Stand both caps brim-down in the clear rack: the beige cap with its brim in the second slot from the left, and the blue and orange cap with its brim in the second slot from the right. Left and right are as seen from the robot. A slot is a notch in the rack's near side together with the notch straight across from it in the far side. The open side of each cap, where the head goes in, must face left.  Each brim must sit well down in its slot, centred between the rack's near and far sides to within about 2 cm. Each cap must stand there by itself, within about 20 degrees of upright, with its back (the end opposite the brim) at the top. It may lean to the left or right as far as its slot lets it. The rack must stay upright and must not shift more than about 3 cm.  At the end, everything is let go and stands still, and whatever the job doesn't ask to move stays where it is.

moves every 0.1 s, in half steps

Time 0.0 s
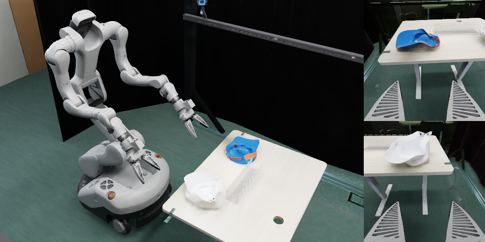C534 R460826595561565456442500419119e348763689 L530819687562564455441501419119e417763782 E500533

R491494501499498498500 L495498504503502498460 E502501
R481488501499496498500 L489500508505504496460
R460476502499492496500 L477500519511510492460
R441468503498490494500 L467502526517514486460
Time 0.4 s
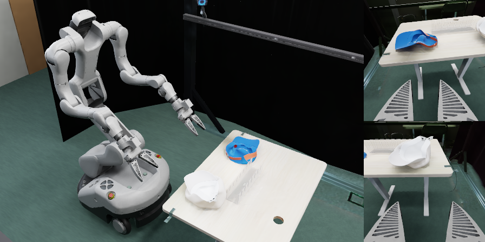C534 R456821596566563458446501416120e342764689 L527818689563564455437508423053e416763786 E500533

R454484501498494497500 L478504521511508492460
R454486504498492497500 L478502521511508492484
R445470505498490494500 L470498524515514487500
R440466502495490494500 L467504529518514487500
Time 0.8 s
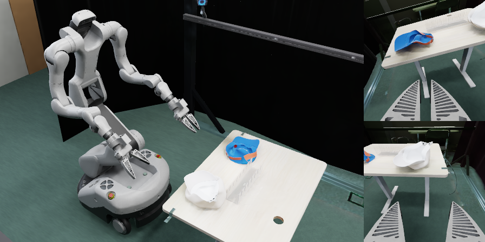C534 R446816597570560462451502413120e330766688 L522818693565563456432521429024e414763793 E500533

R442466505495488494500 L469502529518512487500
R437464506495488494500 L467500529517514486500
R442468505497488495500 L468502531517514486500
R443468509498488494500 L468502528517514486500
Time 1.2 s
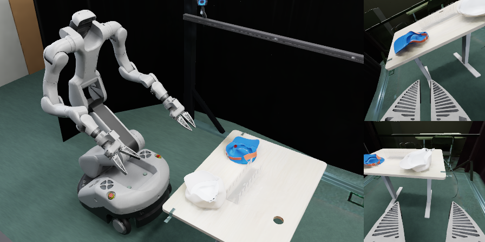C534 R435808598576555466458502409120e316765688 L515818698567561458429535439024e412761802 E500533

R439464507497488492500 L467498526517514486500
R443468509495488494500 L469498525515514487500
R443468509497488495500 L469498525517514486500
R440464509497488492500 L467496526518514484500
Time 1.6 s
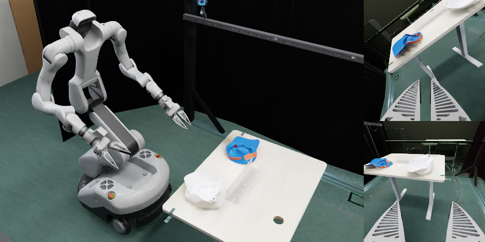C534 R423801599582550472466502406120e303762689 L508817702568560458427549452024e412759810 E500533

R444468508495488494500 L470496527517514486500
R444470511497488495500 L469500529518514487500
R443464509497488492500 L467500529518514487500
R446466507497488492500 L470500527517512486500
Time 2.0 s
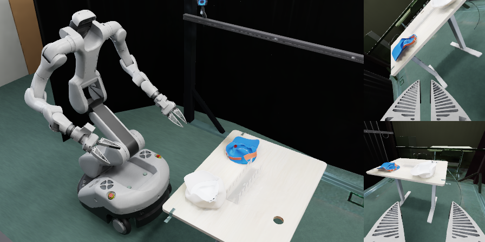C534 R412793600587545478474502403120e294758690 L502817706570558458429561466024e413755818 E500533

R443470509498488494500 L465500533520514483500
R440466509498488494500 L455498537523518481500
R462482505498492497500 L473500527516512488500
R478492504 L473502527516512488500
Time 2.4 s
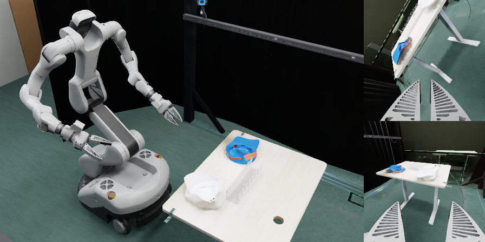C534 R402788601589542483480501402120e288755691 L495816711572555457433572481024e414751825 E500533

R480488502499496498500 L462496532522518482500
R487490502 L471500525515512490500
R496498501 L477500526513510491500
L473496524515512487500
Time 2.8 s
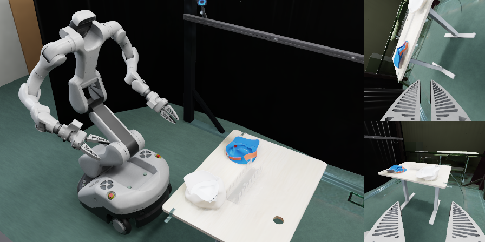C534 R400786601590541484482501402120e287754691 L488816716572554456439579496024e416746829 E500533

L471500525515512487500
L486498518509506491500
L488500514508504494500
L485498513508506494500
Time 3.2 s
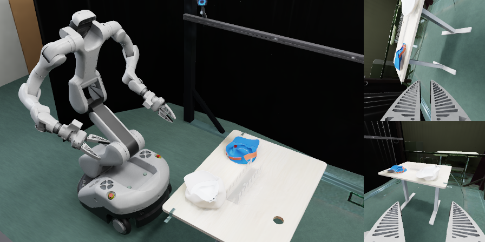C534 R400786602590541484482501402120e287754691 L484816719573552456444583505024e417744831 E500533

L488498514508506494500
L488500511506504495500e491496509
L490500510505504497500e487500507
L489502508503502498500
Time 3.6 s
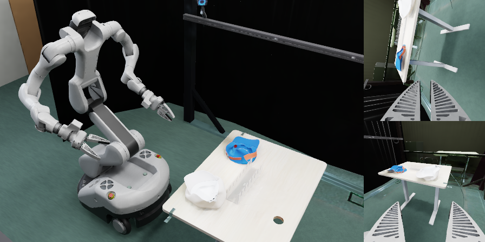C534 R400786602590541484482501402120e287754691 L483815721574551456447584510024e416743833 E500533

L489502505503504498500
L489502505505504497500
L490500507505504497500
L495502506
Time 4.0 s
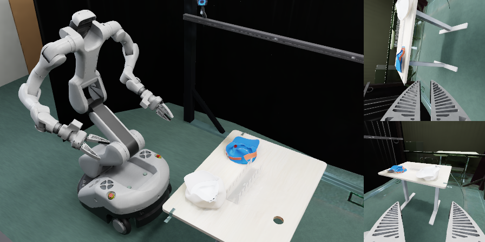C534 R400786602590541484482501402120e287754691 L481816721574551455449585514024e416742834 E500533

L498500504
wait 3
B505501499
B510502500
B515503500
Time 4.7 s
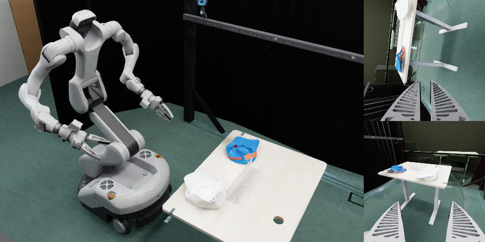C534 R401786601590541484482501402120e287754691 L481816721574551455450585514024e417742833 E500533

B518504500
B520504500
B521505501
B521505501
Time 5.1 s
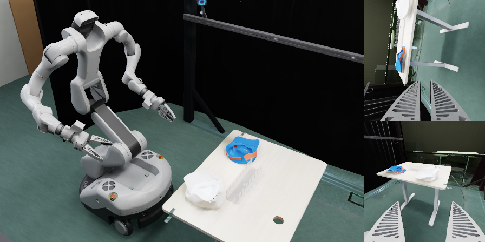C534 R405786599590541484482501402120e291754688 L485816719574551455450585514024e421742831 E500533

B522506501
B522506501
B522506500
B521506500
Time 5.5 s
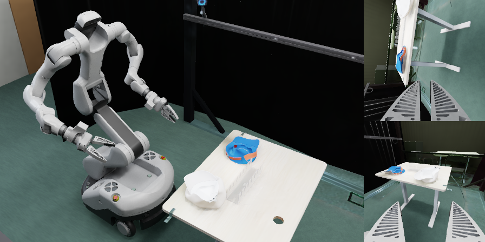C534 R409786597590541484482501402120e296754686 L489816717574551455450585514024e425742829 E500533

B521506501
B521506501
B521506501
B521506501
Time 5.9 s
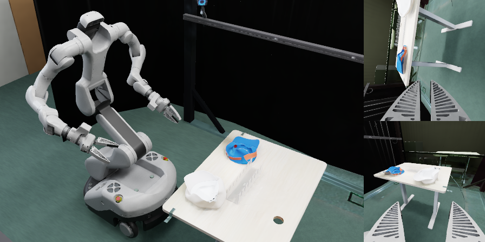C534 R414786595590541484482501402120e300754684 L494816715574551456450585514024e430742827 E500533

B522506501
B522506501
B522506501
B522506501
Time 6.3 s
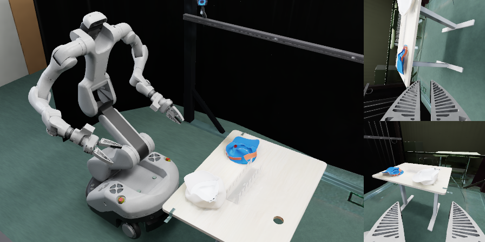C534 R418786592590541484482501402120e305754682 L499816713574551456449585514024e434742825 E500533

B521506501
B521506501
B521506501
B521506501
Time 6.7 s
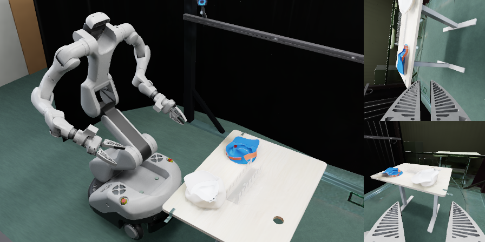C534 R423786590590541484482501402120e309754679 L503816711574551456449585514024e439742822 E500533

B521506502
B522506502
B522506501
B522506501
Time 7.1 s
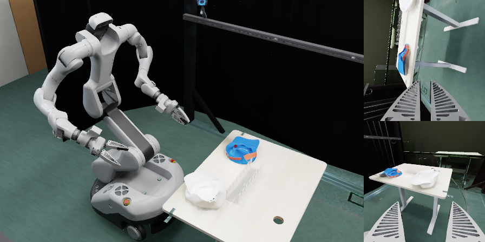C534 R428786588590541484483501402120e314754677 L508816709574551456449585514024e443742820 E500533

B522506501
B521506501
B521506501
B521506501
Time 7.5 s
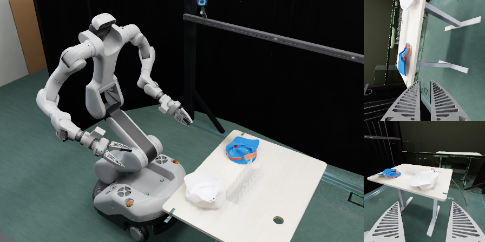C534 R433786586590541485483501402120e318754675 L512816707574551456449585514024e447742818 E500533

B521506501
B521506501
B521506502
B522506501
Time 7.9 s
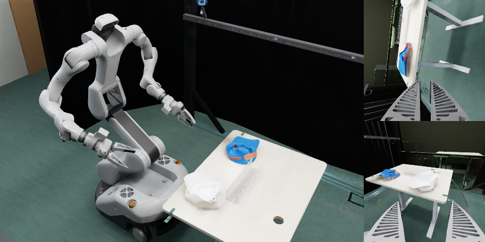C534 R437786584590541485483501401120e323754672 L517816705574551456449585514024e452742816 E500533

B522506501
B522506501
B522506501
B521506501
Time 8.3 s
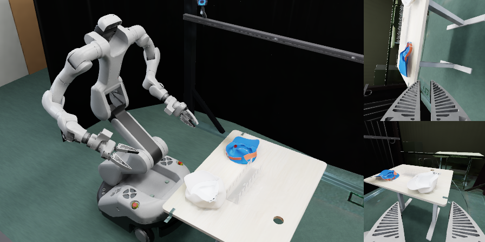C534 R442786582590541485483501401120e328754670 L521816703574551456449585514024e456742814 E500533

B521506501
B521506501
B521506501
B521506502
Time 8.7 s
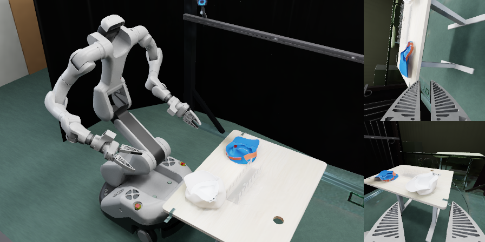C534 R447786580590541485483501401120e332754668 L526816701574551456449585514024e461742812 E500533

B522506501
B522506501
B522506501
B522506501
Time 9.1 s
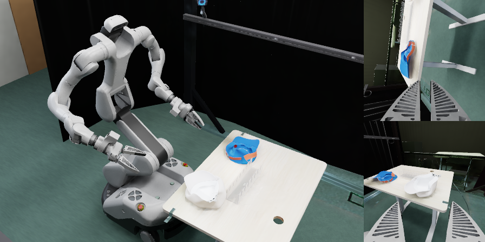C534 R452786578590541485483501401120e337754666 L530816699574551456449585514024e465742810 E500533

B521506501
B521506501
B521506501
B521506502
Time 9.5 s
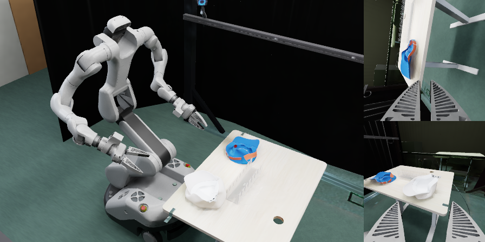C534 R456786576590541485483501401120e341754663 L535816697574551456449585513024e470742808 E500533

B522506502
B522506501
B522506501
B522506501
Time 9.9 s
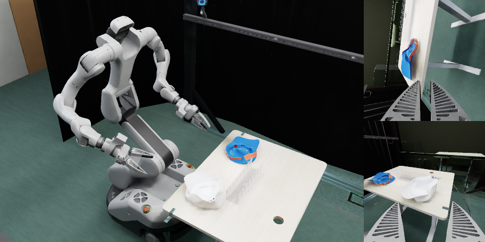C534 R461786573590541485484501401120e346754661 L540816695574551457449585513024e474742806 E500533

B521506501
B521506501
B521506501
B521506501
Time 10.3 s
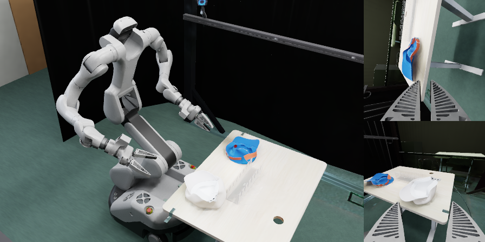C534 R465786572590541485484501401120e350754659 L544816693574551457449585513024e478742804 E500533

B521506501
B521506501
B522506501
B522506502
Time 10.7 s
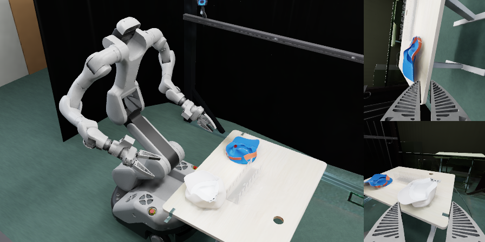C534 R470786569590541486484501401120e355754657 L549816691574551457449585513024e483742802 E500533

B522506502
B522506501
B521506501
B521506501
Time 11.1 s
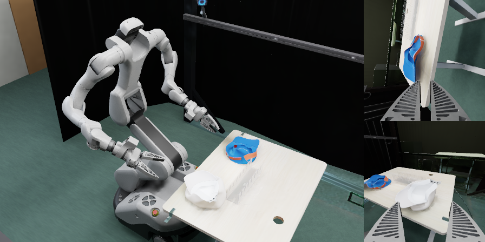C534 R475786567590541486484501401120e360754654 L553816689574551457449585513024e487742800 E500533

B521506501
B521506501
B522506501
B522506501
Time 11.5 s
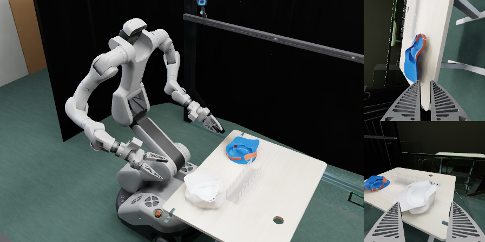C534 R480786565590541486484501401120e365754652 L558816687574551457449585513024e492742798 E500533

B522506501
B522506502
B521506502
B521506501
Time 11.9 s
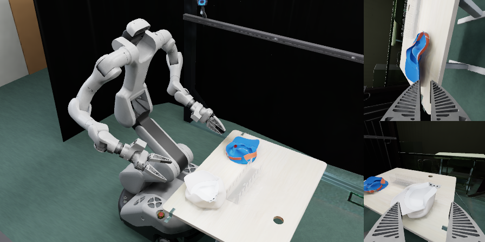C534 R485786563590541486484501401120e369754650 L563816685575551457449585513024e496742796 E500533

B521506501
B521506501
B521506501
B522506501
